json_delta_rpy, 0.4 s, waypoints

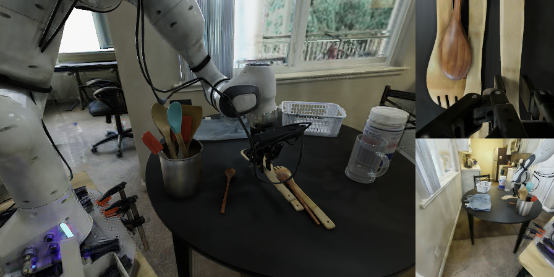R 575 -229 61, 10 -10 -99, -90 42 -13, 22. Camera 37 -572 505, 57 68 -47, 75 -66 -3

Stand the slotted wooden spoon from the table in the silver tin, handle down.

{"arm": {"position": {"x": -56.6, "y": 40.6, "z": 112.9}, "rotation": {"roll": 23.5, "pitch": -4.2, "yaw": 7.6}, "grip": 0.00}}
